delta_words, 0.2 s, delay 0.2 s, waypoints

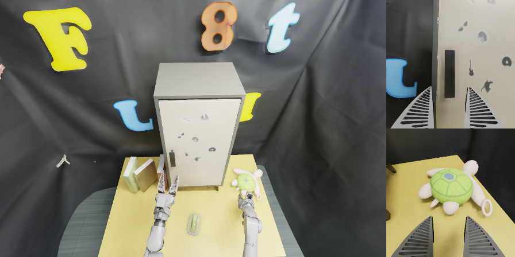R 389 1300 580, 20 72 67, 96 0 -29, 66. L -120 914 542, 13 -18 98, 99 0 -14, 70. Camera 1400, 1 71 70, 100 -1 0

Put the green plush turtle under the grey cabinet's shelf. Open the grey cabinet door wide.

R right 7 down 13 away 17 cw 1 close 1 L right 0 tipnear 1 close 1
